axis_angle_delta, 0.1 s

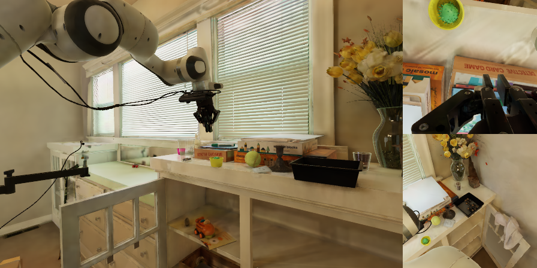R 784 231 156, 25 9 -96, -30 95 1, 15. Camera 197 -453 164, 62 78 -3, 78 -62 -2

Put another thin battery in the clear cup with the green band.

position: -0.4 -8.5 -0.5; rotation: -0.28 -0.07 -0.96 2.2; gripper: 1.5
